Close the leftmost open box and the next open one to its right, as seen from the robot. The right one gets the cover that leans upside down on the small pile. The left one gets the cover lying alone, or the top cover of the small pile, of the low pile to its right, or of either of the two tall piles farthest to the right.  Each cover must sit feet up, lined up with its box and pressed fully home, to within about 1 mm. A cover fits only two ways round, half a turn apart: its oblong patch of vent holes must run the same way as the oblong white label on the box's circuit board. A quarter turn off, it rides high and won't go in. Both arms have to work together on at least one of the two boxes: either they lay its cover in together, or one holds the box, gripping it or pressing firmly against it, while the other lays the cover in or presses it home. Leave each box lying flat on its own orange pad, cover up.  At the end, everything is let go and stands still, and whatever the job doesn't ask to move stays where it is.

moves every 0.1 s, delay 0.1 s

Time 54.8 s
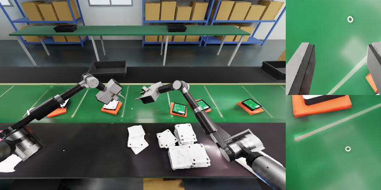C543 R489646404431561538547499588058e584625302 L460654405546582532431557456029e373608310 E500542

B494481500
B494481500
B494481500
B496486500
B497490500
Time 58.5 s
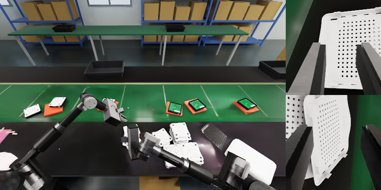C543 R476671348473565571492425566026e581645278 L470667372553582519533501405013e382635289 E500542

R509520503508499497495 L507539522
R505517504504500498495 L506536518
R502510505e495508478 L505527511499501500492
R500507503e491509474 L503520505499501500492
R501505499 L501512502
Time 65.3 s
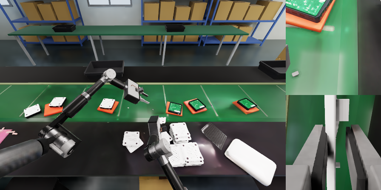C543 R523659362524552582504584445009e557651235 L508645396578562507508501400058e408611313 E500542

R511500508500512516492 L517503498
R505500504499507510492e510502518 L510502498
R503500502500503504492e514504518 L505501499e497495503
R502497503 Le495495503
hold
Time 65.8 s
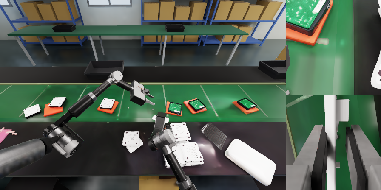C543 R526660364525557578483582446009e559651242 L514646394578562506507501400058e412610313 E500542

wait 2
B502495500
B505491500
B508487500
B510484500
B511484500
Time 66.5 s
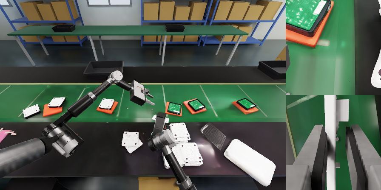C543 R526660364525557578483582446009e559651241 L514646394578562506507501400058e411609313 E500542

B512483500
B512484500
B512484500
B512484500
B512484500
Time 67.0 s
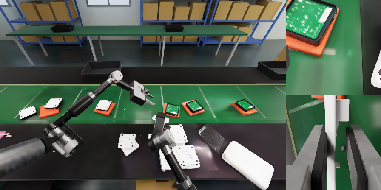C543 R526660364525557578483582446009e559651241 L514646394578562506507501400058e411609313 E500542

B512484500
B511484500
B511483500
B511483500
B512483500
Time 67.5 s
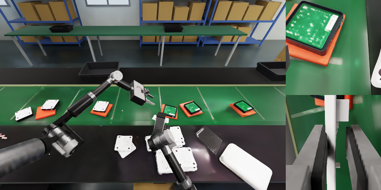C543 R526660364525557578483582446009e559651241 L514646394578562506507501400058e411609313 E500542

B512484499
B512484499
B512484500
B512484500
B512484500
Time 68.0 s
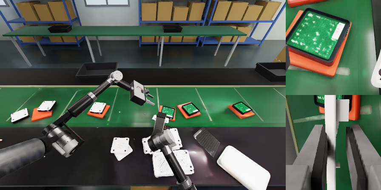C543 R526660364525557578483582446009e559651241 L514646394578562506507501400058e411609313 E500542

B512484500
B511484500
B511484500
B511484500
B512484500
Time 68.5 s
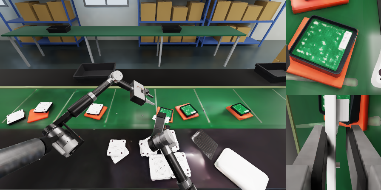C543 R526660364525557578483582446009e559651241 L514646394578562506507501400058e411609313 E500542

B512484500
B509488500
B506491500
B503495500
hold
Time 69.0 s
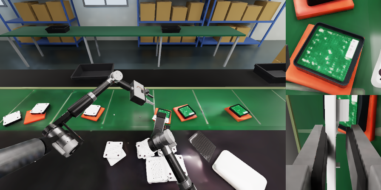C543 R526660364525557578483582446009e559651241 L514646394578562506507501400058e411609313 E500542

hold
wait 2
R502500506
R504501512
R508502525e516500533
R511503535500501500492e521498544
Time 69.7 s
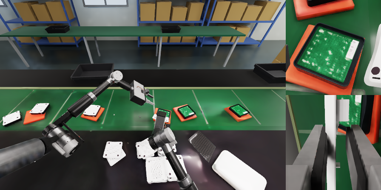C543 R527660368524558578483582445009e560650245 L514646394578562506507501400058e411609313 E500542

R516503543
R515506545
R514510537
R511511528e515494528
R507511520e516495524
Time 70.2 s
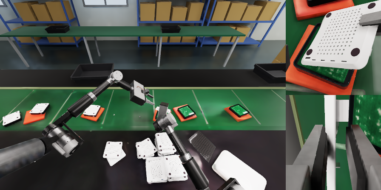C543 R533665388525557578482582445009e567648262 L514646394578562506507501400058e411609313 E500542

R506509515
R504507509
R502505505
R501502503e505498507
Re505498506
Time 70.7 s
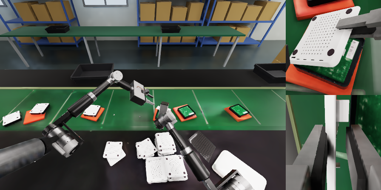C543 R535669394525557578483582446009e571647268 L514646394578562506507501400058e411609313 E500542

hold
hold
hold
R501502499500502500492
R501504498
R501507498499502500492
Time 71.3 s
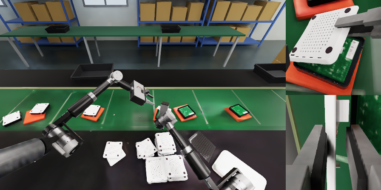C543 R537670395527557578482582446009e573647269 L514646394578562506507501400058e411609313 E500542

R502510497
R500507498e505500503
R500504499500501500492e505499505
hold
hold
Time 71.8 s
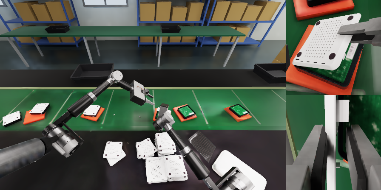C543 R536673393528558577480582446009e573647270 L514646394578562506507501400058e411609313 E500542

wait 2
R500501501
R501501501
R501502501500499500514
R500502501
R500502500498500500496
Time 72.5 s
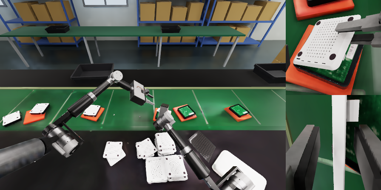C543 R537674394528558577481582446023e573647271 L514646394578562506507501400058e411609313 E500542

R500502500497500501491
R500504500494500502504
R500506499490500503506
R500506500489500504508e501491517
R499506501489500504506e502490519
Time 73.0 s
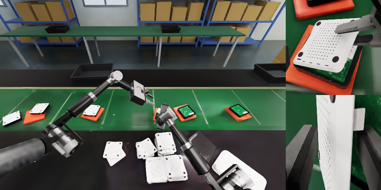C543 R536677393525570567477572434027e573645274 L514646394578562506507501400058e411609313 E500542

R501507502490500503500
R500509500489500504500
R499508497491500503500
R498506496493500502500
R496503492496500502500e504498505
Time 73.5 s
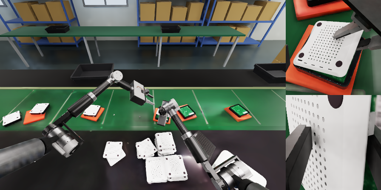C543 R537682393521581555474559423028e572641280 L514646394578562506507501400058e411609313 E500542

R496500490e507502500
R497496489500499500500
R496491489500497500500
R498483495500489500487
R500477500500481500487
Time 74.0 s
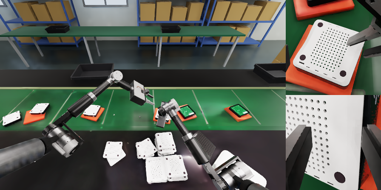C543 R533678387514583554480556419019e576642280 L514646394578562506507501400058e411609313 E500542

R504480507501477500489
R507485511501475500492
R510491513501474501500
R511495514501472501500
R511498512500475500500
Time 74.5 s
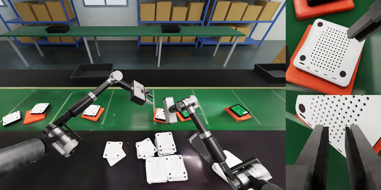C543 R535670391485582555522557421009e591643282 L514646394578562506507501400058e411609313 E500542

R510500512500478500500
R508507509501486500492
R506515505501493500492
R502514501500497500500
R502510500
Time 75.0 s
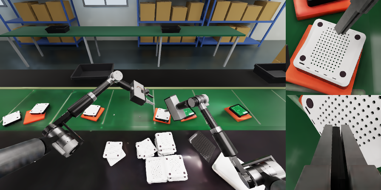C543 R538675395472582550541558429000e601642284 L514646394578562506507501400058e411609313 E500542

R500505500
hold
hold
hold
R499502502
R498504504
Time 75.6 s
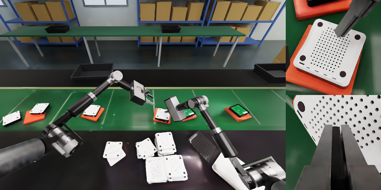C543 R538676395472582550541558429000e601642284 L514646394578562506507501400058e411609313 E500542

R495508508
R493512511
R493511508
R495509506
R497507503
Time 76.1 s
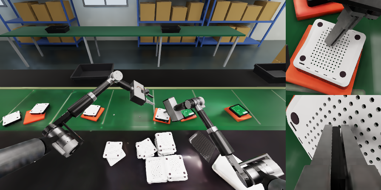C543 R536682400472582550540557429000e599641285 L514646394578562506507501400058e411609313 E500542

R499506500
R500504500
hold
hold
hold
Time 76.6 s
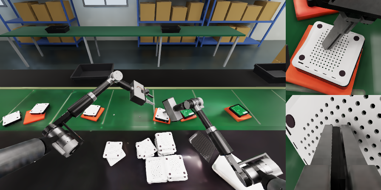C543 R536683400472582551540558429000e598641285 L514646394578562506507501400058e411611312 E500542

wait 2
R500500500500499500507 L500506499500499499500
L501513498500497499500
L504529496500492500500
L505543494499488500500
L506549491499488500505e493531477
L505551492500488500505e495529477
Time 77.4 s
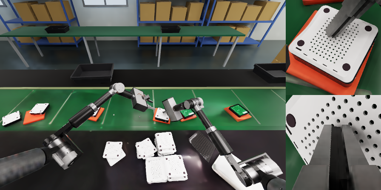C543 R535683401472581551540558429000e598641285 L516660394577562518522500403060e410620306 E500542

L505551491500488500500
L506551491499487500500
L507541494499490500500
L510530496499494500500
L510519501e505496503
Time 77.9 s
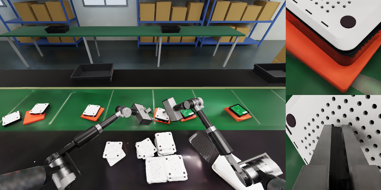C543 R535683401471581551540558429000e598641285 L519686392570562535544501410063e412632295 E500542

L510511502e503490510
L507505503
L505503502
L502502501500500500495
L501500500500500500495e495495506
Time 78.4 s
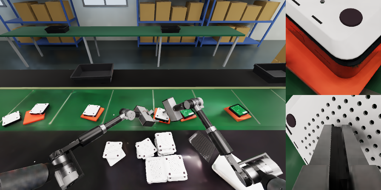C543 R535683401471581551540558429000e598641285 L522690393570562535545500411060e415630297 E500542

L501500500500500500493e493494507
L501500500501501500493
L500500500500500500493
L500500500500500500493
L500500500500500500493
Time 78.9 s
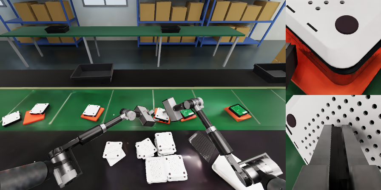C543 R535683401471581551540558429000e598641285 L523689393571562535544500410047e414629298 E500542

L499500500500500500493
L500499500500500500493
L500500500500500500493
L501500500500500500493
L500499500500500500493
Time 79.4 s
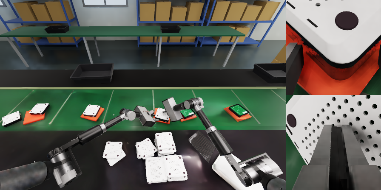C543 R536683401472581551541558430000e598641285 L523690393571562535545500410041e413629298 E500542

L500499500500500500493
L499500500500500500493
L500500500500500500493
L500500500500500500493
L500499500500500500493
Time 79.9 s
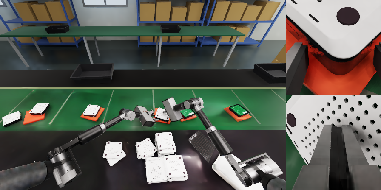C543 R536683401472581551541558430000e598641285 L522690393570562535545500410036e413629298 E500542

L500499500500500500493
L500500500500500500493
L500500500500500500493
L500499500500500500493
L500500500500500500493
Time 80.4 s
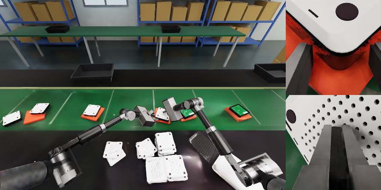C543 R536683401472581551541558430000e598641285 L522690393570562535545500410030e413629298 E500542

L500500500500500500494
L500499500500500500495
hold
L500500500500500500507
R500500500500500500505 L500500500500500500505
R500501500
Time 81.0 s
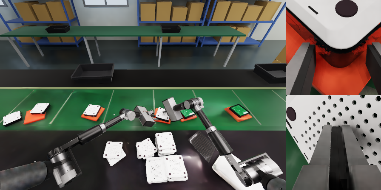C543 R536683401472581551541558430000e598641285 L522690393570562535545500410028e413628299 E500542

R499503500 L500500501
R500504499 L501500501
R500504499 Le496495505
R500504500 Le495495505
R500504499
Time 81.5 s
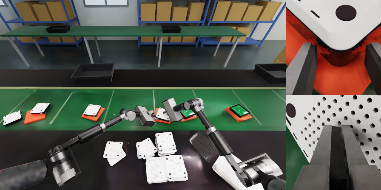C543 R536684401472581551540558430000e598641285 L523690393570562535545500410026e413628299 E500542

hold
hold
hold
hold
hold
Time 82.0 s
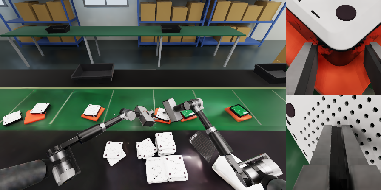C543 R536684401472581551540558430000e598641285 L523690393570562535545500410026e412627300 E500542

hold
R500500500500500500490 L500500500500500500514
R500499500 L499499499
R500492500 L497497498
R500486499 L494496497
R503476495500500500514 L491486497500502500517
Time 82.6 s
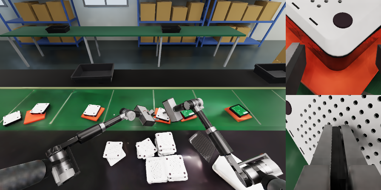C543 R535683400472582550541557429000e599641285 L522688393571561535545500411039e410627301 E500542

R507468490500501500508 L488478497500504500517
R511462483501500500506 L489463501501509500507
R514459477501500500507 L490452504501513500500
R516460476500501500513 L491446508501513500500
R515462477500500500511 L492446509500513500500
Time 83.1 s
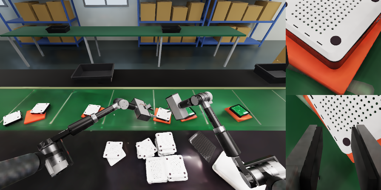C543 R540665390472582550541557429020e603641284 L517672391575562523529500404060e403621306 E500542

R511472484501500500506e503502496 L493448509500513501500
R508481491e499502497 L494450508501512500500
R503491495 L496464507501508500500e506477513
R500497500 L497478505500505500500
L499489502
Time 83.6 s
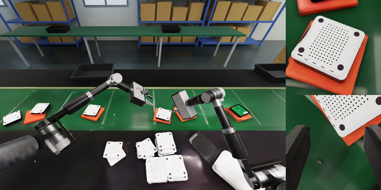C543 R544654384472582550541558429030e605642283 L514648395578562506508500400060e404606316 E500542

L500497501
hold
hold
hold
hold
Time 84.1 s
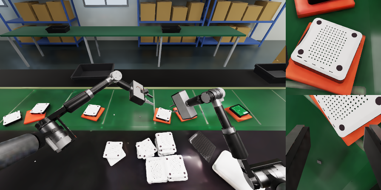C543 R544654384472582550541558429030e605642283 L513647395578562506507500400060e405604317 E500542

hold
hold
hold
hold
hold
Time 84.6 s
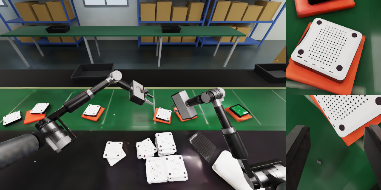C543 R544654384472582550541558429030e605642283 L513647395578562506507500400060e405604317 E500542

hold
hold
hold
hold
hold
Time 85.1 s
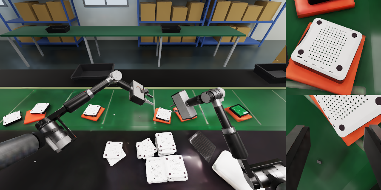C543 R544654384472582550541558429030e605642283 L513647395578562506507500400060e405604317 E500542

done
